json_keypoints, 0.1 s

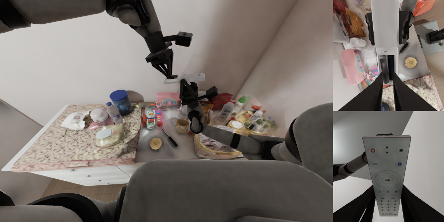R 421 -9 415, 6 43 90, 96 -26 6, 37. L 434 51 432, -1 -39 -92, -95 29 -12, 15. Base. Camera 65 60 604, 70 0 -72, 0 -100 1
{"right": {"points": [413.9, -61.2, 307.3, 393.3, -1.9, 413.4, 448.0, -16.4, 417.0]}, "left": {"points": [435.0, 98.4, 542.0, 417.7, 56.4, 429.5, 450.9, 46.4, 433.5]}, "base": [0.0, 0.0, 0.000]}

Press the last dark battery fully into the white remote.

{"right": {"points": [412.3, -59.6, 309.3, 409.4, -5.3, 416.8, 428.7, -10.4, 418.0]}, "left": {"points": [433.1, 88.0, 549.1, 418.6, 57.9, 432.5, 451.1, 42.5, 438.1]}}
